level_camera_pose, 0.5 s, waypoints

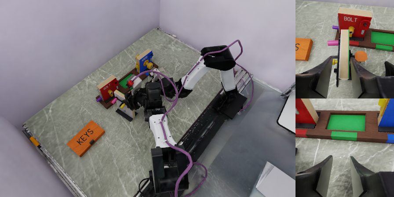R -17 878 642, -80 23 55, 58 9 81, 36. L -96 750 485, -78 29 55, 58 1 82, 36. Camera 939, 0 84 54, 100 0 0
R496720410420523555558509581036 L476688371422529555558501582036

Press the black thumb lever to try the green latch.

R496720411420523555558509581036 L470692377422528556559500581036
